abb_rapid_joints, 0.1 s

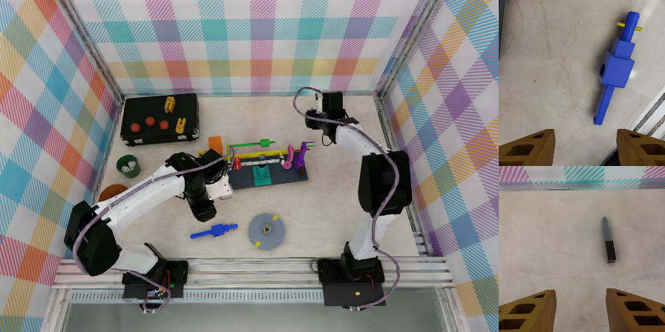R joints 8 107 76 -12 1 5, 515 -235 138, 74 8 -67, 6 -100 -5, 34. L joints -42 80 63 -73 2 21, 167 149 123, -3 -3 -100, -89 -45 4, 41. Camera -163 1 960, 50 1 -87, -1 -100 -1
T_ROB_R: MoveAbsJ [8.0,106.6,76.5,-11.7,0.7,5.3], vmax, fine, tool0;
T_ROB_R: g_MoveTo 33.8;
T_ROB_L: MoveAbsJ [-41.9,79.9,63.3,-72.6,2.0,21.3], vmax, fine, tool0;
T_ROB_L: g_MoveTo 41.3;

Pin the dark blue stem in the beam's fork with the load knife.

T_ROB_R: MoveAbsJ [5.8,110.5,71.5,-0.1,-2.9,2.3], vmax, fine, tool0;
T_ROB_R: g_MoveTo 34.8;
T_ROB_L: MoveAbsJ [-50.4,89.2,68.7,-74.1,-3.3,16.1], vmax, fine, tool0;
T_ROB_L: g_MoveTo 41.6;
